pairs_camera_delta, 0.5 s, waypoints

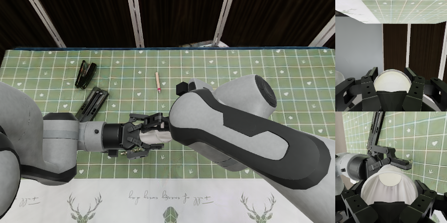R -29 58 684, -64 30 71, 77 25 59, 85. L -26 72 720, 100 0 -1, 0 -93 38, 48. Camera 871, -1 -38 -93

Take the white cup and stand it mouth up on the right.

R: position x=+0 y=-2 z=+3 rotation rx=+0.4 ry=+0.4 rz=-0.3 grip=-2 | L: position x=+0 y=+0 z=+1 rotation rx=+0.0 ry=-0.2 rz=+0.1 grip=-1
